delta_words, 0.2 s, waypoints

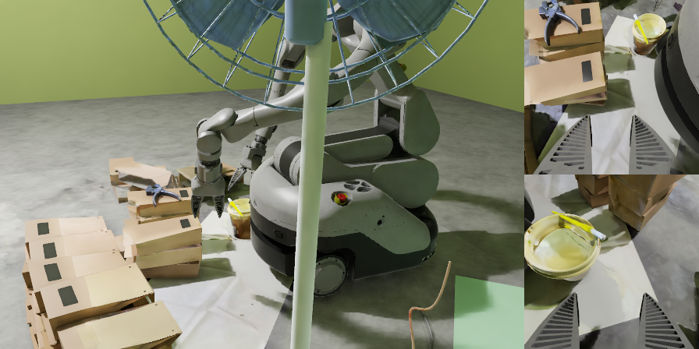R -97 801 1962, -36 86 -36, -85 -15 50, 104. L -179 651 1413, -9 91 40, 99 4 13, 68. Camera 936, 0 34 94, 100 0 0

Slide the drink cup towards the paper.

R right 15 down 3 away 6 cw 1 open 2 L up 1 tipaway 0 open 1
